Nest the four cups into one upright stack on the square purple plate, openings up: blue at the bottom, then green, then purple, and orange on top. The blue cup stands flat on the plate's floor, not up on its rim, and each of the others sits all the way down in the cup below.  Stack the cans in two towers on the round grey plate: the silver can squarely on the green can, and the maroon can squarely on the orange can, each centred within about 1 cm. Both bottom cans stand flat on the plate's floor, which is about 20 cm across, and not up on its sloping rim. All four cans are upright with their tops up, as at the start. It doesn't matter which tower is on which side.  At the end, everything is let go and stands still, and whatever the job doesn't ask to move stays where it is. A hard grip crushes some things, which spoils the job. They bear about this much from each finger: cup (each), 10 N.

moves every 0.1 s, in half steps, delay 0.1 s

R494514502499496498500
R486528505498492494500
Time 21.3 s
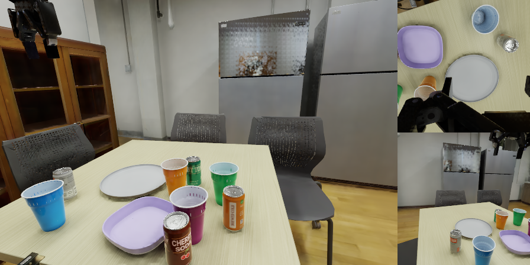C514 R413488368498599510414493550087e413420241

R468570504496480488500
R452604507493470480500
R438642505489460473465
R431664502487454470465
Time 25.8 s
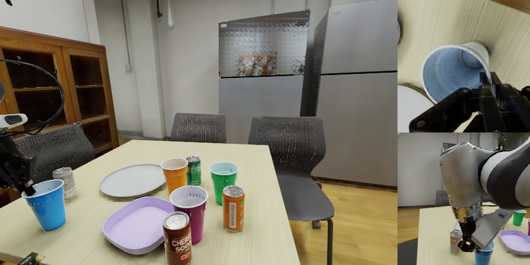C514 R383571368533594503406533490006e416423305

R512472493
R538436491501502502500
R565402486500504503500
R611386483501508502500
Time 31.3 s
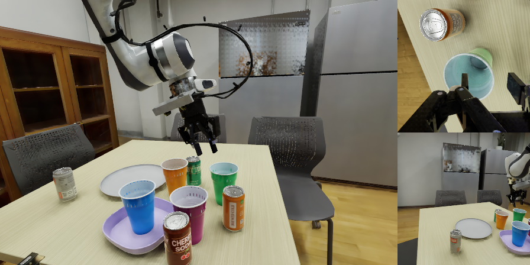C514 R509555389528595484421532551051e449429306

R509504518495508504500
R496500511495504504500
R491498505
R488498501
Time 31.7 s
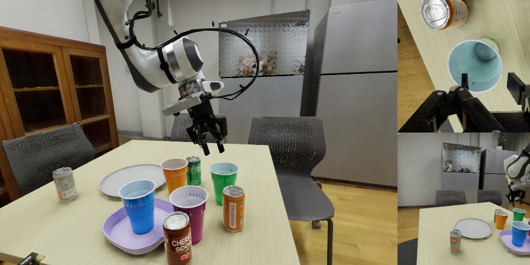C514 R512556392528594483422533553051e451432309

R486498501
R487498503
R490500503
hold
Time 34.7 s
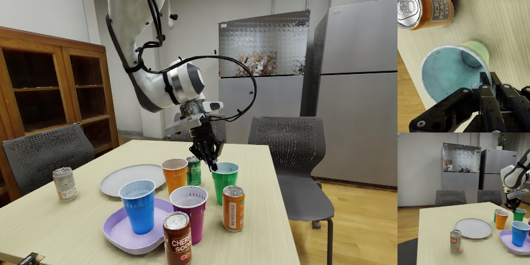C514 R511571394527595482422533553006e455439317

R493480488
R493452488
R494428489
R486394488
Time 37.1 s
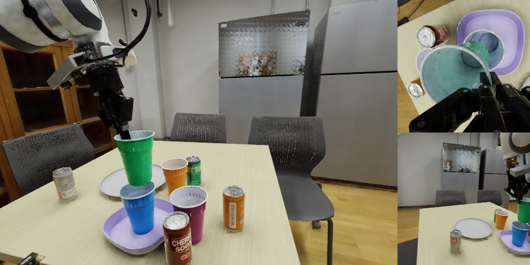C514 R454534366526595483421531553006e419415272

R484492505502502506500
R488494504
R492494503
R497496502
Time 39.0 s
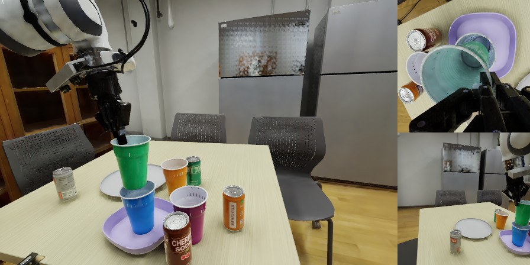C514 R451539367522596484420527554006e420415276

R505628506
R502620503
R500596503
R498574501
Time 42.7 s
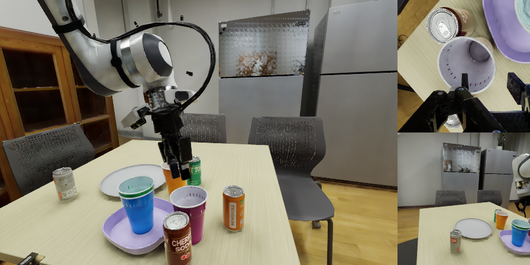C514 R487563360519595474446532578051e440421296

R500556503
R497540500
R501520502
R502508503
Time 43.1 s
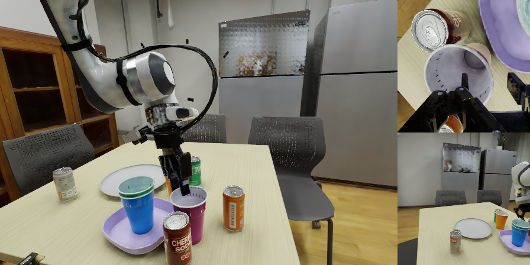C514 R487571360518595473446532578051e443424300

R502500503499500498460
R501498502499500498460
R501498502499500498460
R501498502500500500468
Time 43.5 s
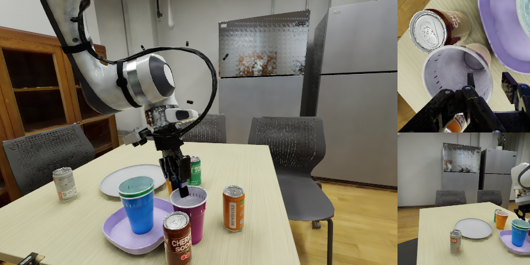C514 R486571360519595473446533578033e443424300

R503498500500500500477
R503498500500500500486
hold
hold
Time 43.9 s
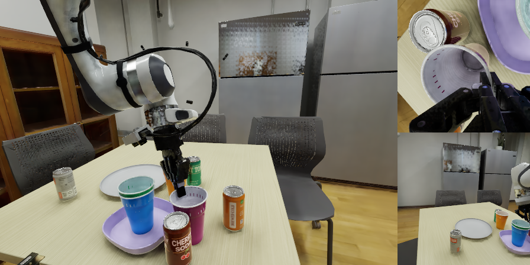C514 R486571360519595473446533578006e443424300

R499486498
R495472494
R495436494
R494400492
R490358487
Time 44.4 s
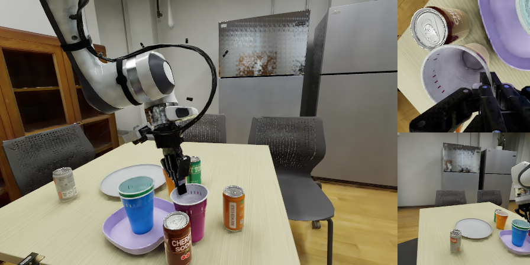C514 R487568360519595474446533578006e442423298

R486330488
R477316490
R470316490498496504500
R440340498498488507500
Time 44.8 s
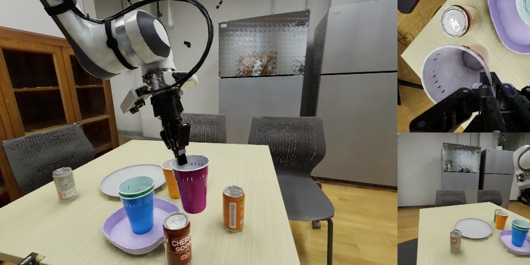C514 R488543361521594474447534578006e432417286

R414364506499482508500
R370408514500474510500
R341442519500468510500
R333486519500466510500
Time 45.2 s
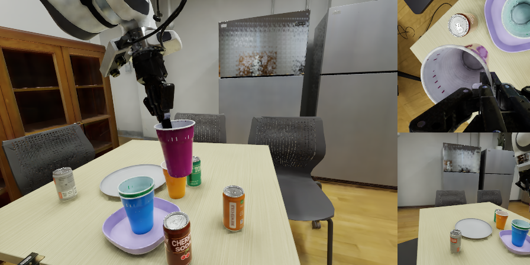C514 R478527364523595477441532574006e424415277

R340518512500466510500
R378536498499474508500
R412542494499480508500
R451530492500490507500
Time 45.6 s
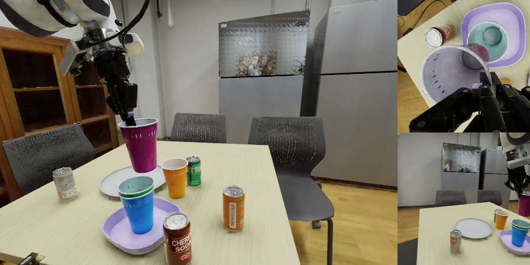C514 R456528368524595480429531563006e420415273

R474518492500496507500
R485508494502498506500
R488504494502500506500
R488504494502500506500
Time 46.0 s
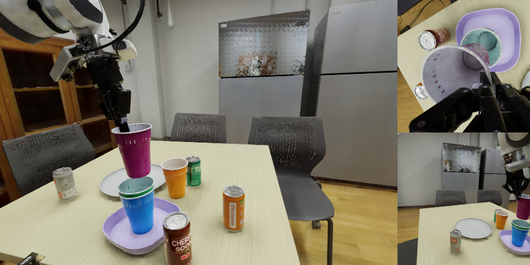C514 R453530368525595481427531561006e420415273

R487504493500500507500
R490502493
R495500494
R499498496
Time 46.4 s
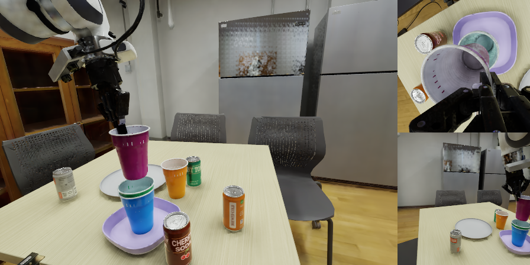C514 R451531368522596481426529561006e420415273

R500496497
hold
hold
hold
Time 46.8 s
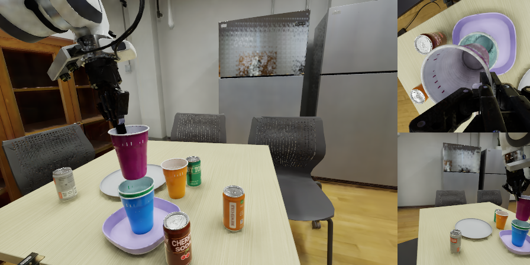C514 R451531367522596482426528561006e419415272

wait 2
R501514504
R500526507
R501558512
R502584516
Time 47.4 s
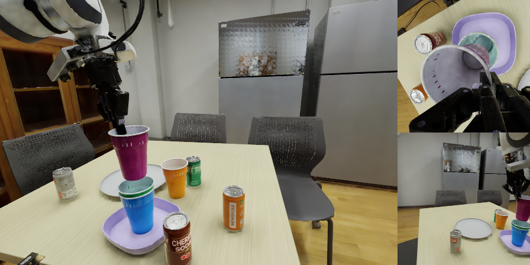C514 R451532367522596482425528561006e419415273

R504610515
R507624512
R507622510
R505614506
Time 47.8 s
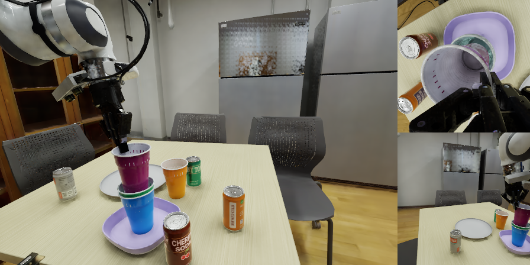C514 R451545368520596483425527560006e423415280

R503590508
R503570508
R505544506499502496540
R505528506501502494540
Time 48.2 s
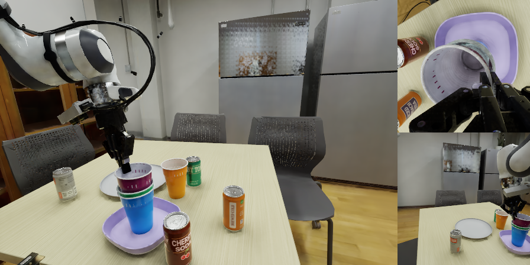C514 R450557367520596482425527560008e427417288

R508504507501500494540
R509488505501500494533
R519456525500498493524
R529426548500496493516
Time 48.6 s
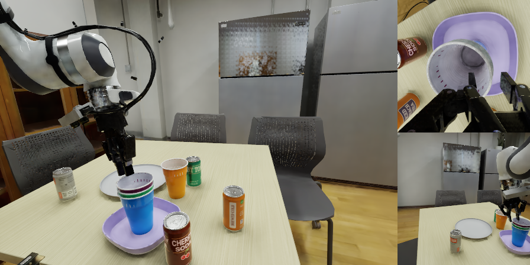C514 R450558368520596482425527561039e428417290

R548416582497494492507
R561420609495492494500
R573474631494490495500
R582530646489490496500
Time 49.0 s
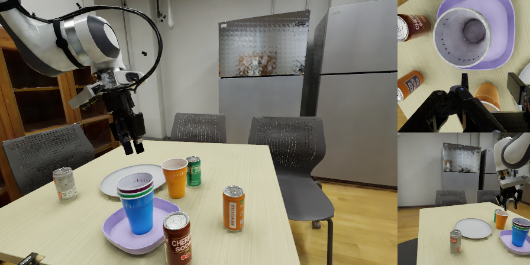C514 R457544381524596486424527558051e429419292

R582572639486490495500
R575592631486492495500
R561578602486494495500
R547552577488496494500
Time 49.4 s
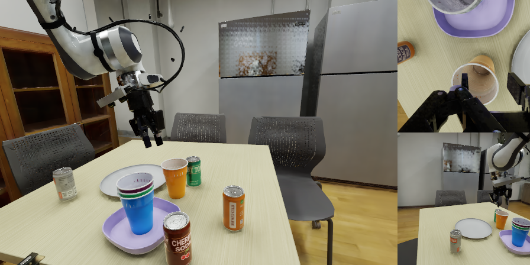C514 R465551396524596485421528555051e436424304

R531526550491496495500
R520510530492496493500
R515504516494498492500
R513504507493498490500
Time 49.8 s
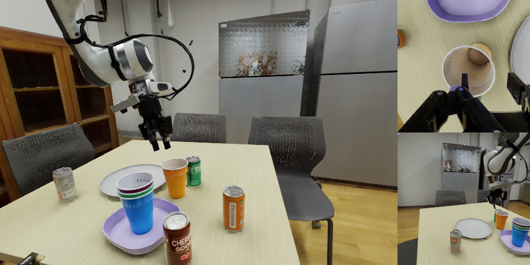C514 R469555403523596484421528554051e440429312

R512506506493498490500
R511508504494498492500
R508510507495500494500
R506508505
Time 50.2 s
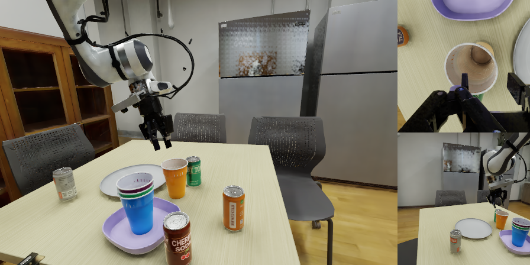C514 R470555404526595483420531552051e440430313

R504506505
R502502503
hold
hold
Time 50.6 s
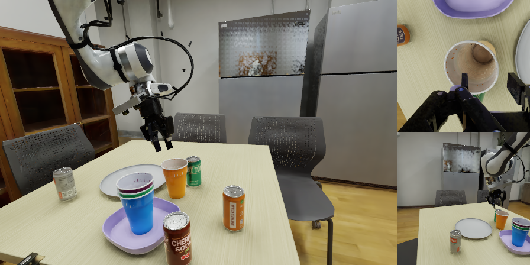C514 R470556404527594482421533552051e440431315

R500498497
R499498496
R499498496
R499498496
R498498497
R499498496
R499498496
R499498496
R498498497
R498498497
R499498496
R499498496
R498498497
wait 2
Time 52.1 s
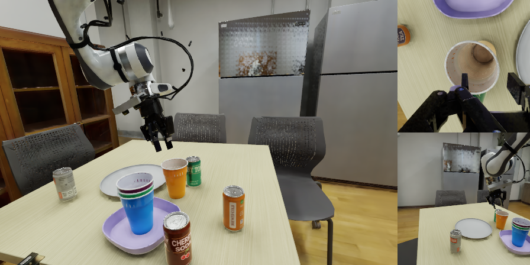C514 R470556404527594481421533552051e440431315

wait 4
R502514509
R502526516
R503552520
R505576526
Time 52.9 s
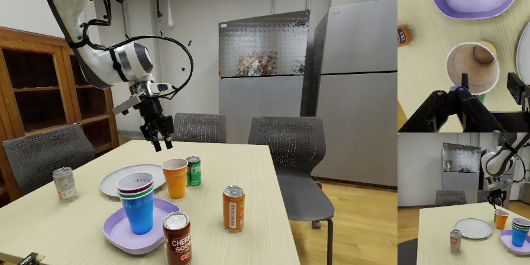C514 R470556404527594481421533552051e440431315

R505586526
R507588525
R506570521
R505552516
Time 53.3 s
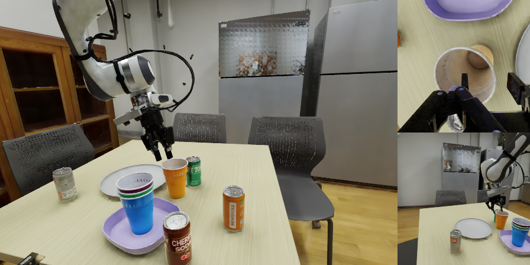C514 R470566404526595481421532552051e442434318

R506532518
R507518520
R506512518502498499460
R508510517502498499460
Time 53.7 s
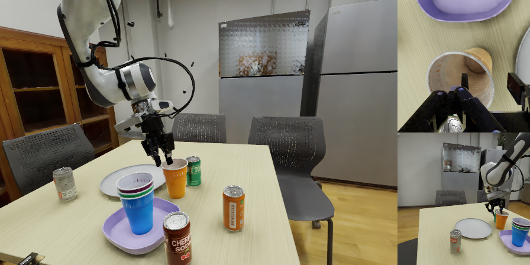C514 R469569404526595481421532552049e443436320

R508510517502498499460
R507510515502498499468
R505510514502498499477
R505510514502498499486
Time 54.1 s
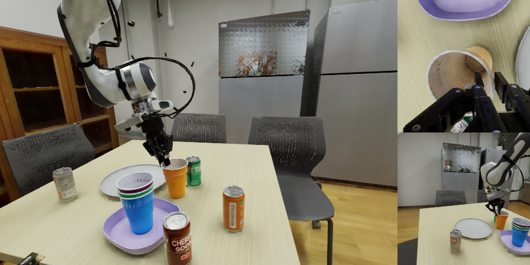C514 R470569404526595481421532552015e443436320

R504510512
R502508509
R500492500
R500478493
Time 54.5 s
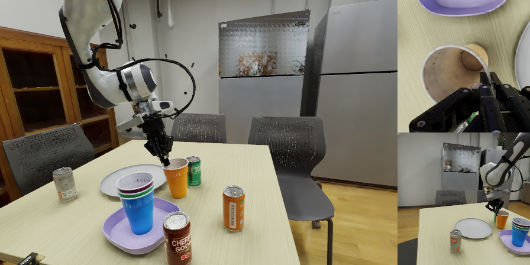C514 R470570406527595482421532552006e442437321

R497438490
R499398488
R496350485
R491318479
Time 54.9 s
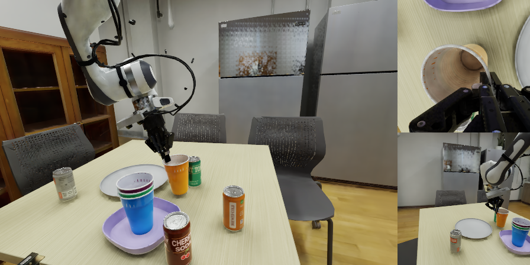C514 R471565407528594484421533552006e442435319

R476302458
R465302438496500505500
R445320396496500508500
R428340361496500508500
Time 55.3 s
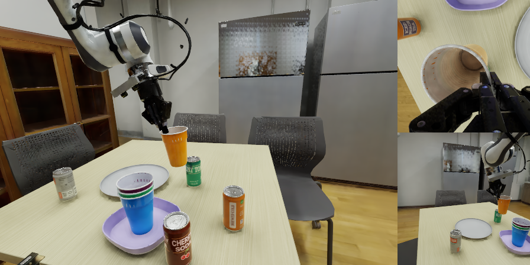C514 R470535406529594484422533553006e435425305

R415384323497498510500
R405418301499498508500
R409476300499498508500
R417518309499498506500
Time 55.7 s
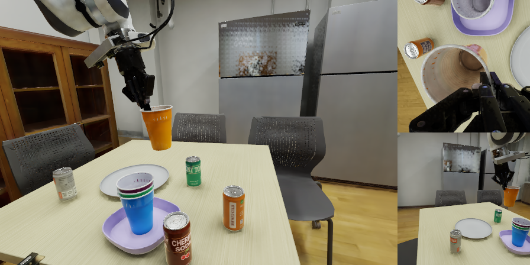C514 R460521390526595484421531553006e427417289

R437546349
R454556387
R471542426
R482524453502502506500
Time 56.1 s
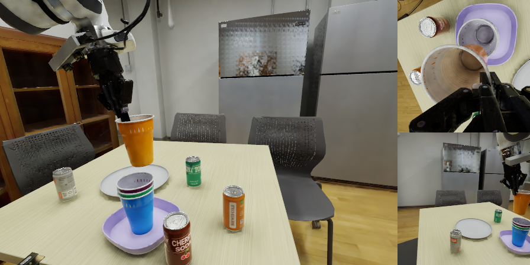C514 R452526371526595483420531551006e420415273

R487508470504504505500
R487500477504504505500
R490500477
R490500477
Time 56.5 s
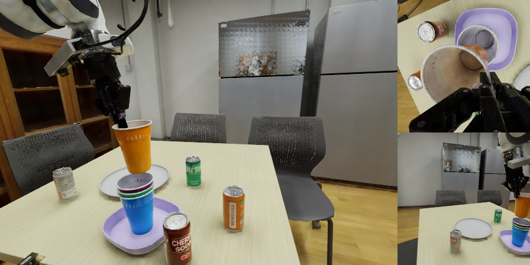C514 R451528369525595484420530552006e419415271

R494500479
R496498485
R500498493
hold
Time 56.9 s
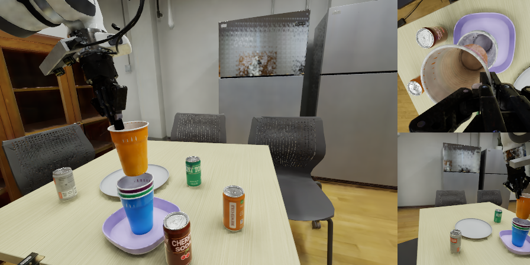C514 R450528366524596484421528554006e418415268

hold
hold
R500502503
hold
